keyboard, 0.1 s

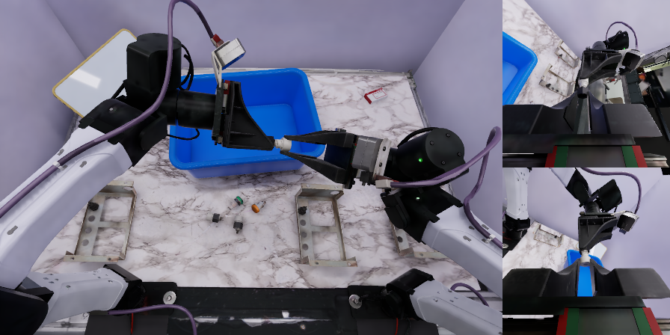R 72 394 249, -98 -16 10, 17 -60 78, 23. L 24 389 258, 98 19 0, 15 -77 -62, 21. Camera 715, 1 89 47, 100 -1 0

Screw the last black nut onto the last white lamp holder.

R> r1 i7 e1 x23 L> k6 q1 x21
